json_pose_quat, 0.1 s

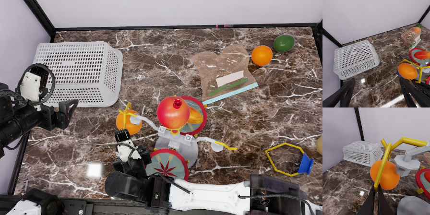R 207 160 150, 90 36 -25, 36 -93 -4, 6. L 269 313 291, 76 -28 -59, -35 -94 0, 93. Camera -6 -5 850, 41 8 -91, 4 -100 -7
{"right": {"position": [0.207, 0.160, 0.150], "rotation": [0.127, -0.781, -0.131, -0.598], "gripper": 0.006}, "left": {"position": [0.269, 0.313, 0.291], "rotation": [0.080, 0.878, -0.157, 0.444], "gripper": 0.093}}

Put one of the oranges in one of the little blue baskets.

{"right": {"position": [0.210, 0.159, 0.150], "rotation": [0.119, -0.783, -0.125, -0.597], "gripper": 0.000}, "left": {"gripper": 0.094}}
